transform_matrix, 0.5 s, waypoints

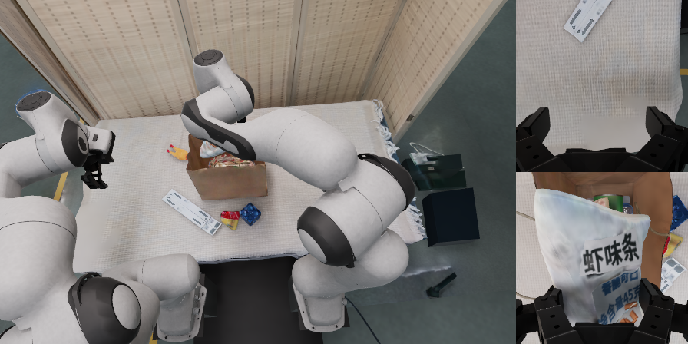R 440 56 337, 0 0 -100, -100 -1 0, 61. L 327 420 341, 0 0 -100, -100 2 0, 85. Camera -122 -35 1132, 47 -2 -88, -6 -100 -1
right matrix: 0.011 -1.000 0.001 0.440 -1.000 -0.011 0.003 0.056 -0.003 -0.001 -1.000 0.337; gripper: 0.061
left matrix: -0.020 -1.000 -0.003 0.327 -1.000 0.020 -0.005 0.420 0.005 0.003 -1.000 0.341; gripper: 0.085

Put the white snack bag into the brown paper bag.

right matrix: 0.013 -1.000 -0.002 0.438 -1.000 -0.013 0.000 0.048 0.000 0.002 -1.000 0.245
left matrix: -0.019 -1.000 -0.003 0.327 -1.000 0.019 -0.005 0.420 0.005 0.003 -1.000 0.341
